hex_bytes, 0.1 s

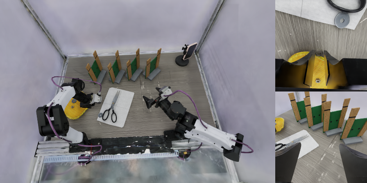R 62 735 371, -60 -1 80, 80 0 60, 87. L -342 921 372, 41 91 -2, -2 -1 -100, 19. Camera 977, -2 89 46, 100 2 0

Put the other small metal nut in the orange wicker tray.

8008008008008008000007957CF7D88167FF7D8FFF
